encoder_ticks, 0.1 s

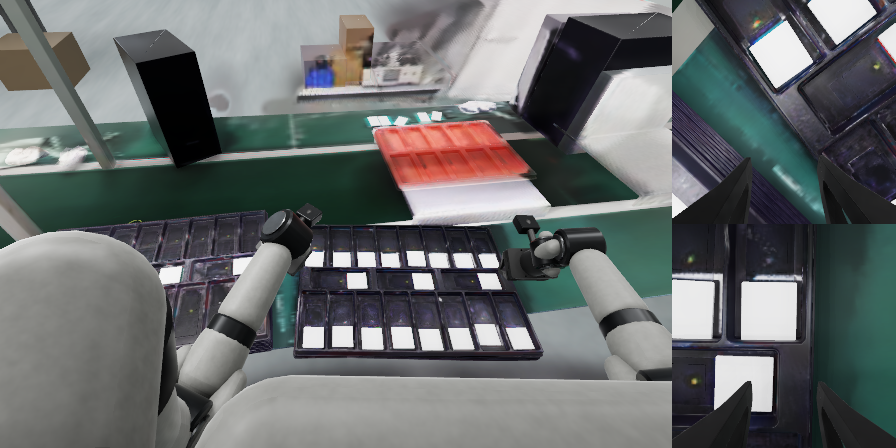R joints -5 30 3 -85 18 56 -15, 538 -373 6, 44 3 -90, 3 -100 -2, 41. L joints 3 14 -19 -112 -46 73 -54, 520 146 48, 33 -13 -93, -57 -81 -9, 41. Torso joints 720. Base. Camera 62 56 656, 69 -1 -73, 1 -100 2
1996,2388,2081,1082,2251,2683,1878,41,2080,2210,1827,772,1524,2880,1429,41,720,0,0,2048

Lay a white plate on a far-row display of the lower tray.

1999,2394,2085,1060,2259,2699,1881,42,2051,2286,1780,756,1524,2861,1381,42,720,0,0,2048
